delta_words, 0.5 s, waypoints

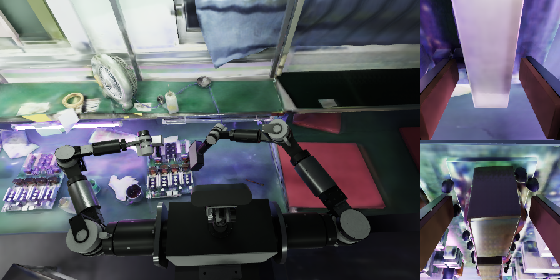R -142 1198 615, -49 87 -5, 11 0 -99, 52. L -347 1197 749, -6 94 34, -99 -3 -11, 40. Camera 1245, -1 83 55, 100 1 0

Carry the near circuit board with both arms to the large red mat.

R down 1 near 1 tipaway 0 close 52 L left 1 down 1 tipaway 0 close 40
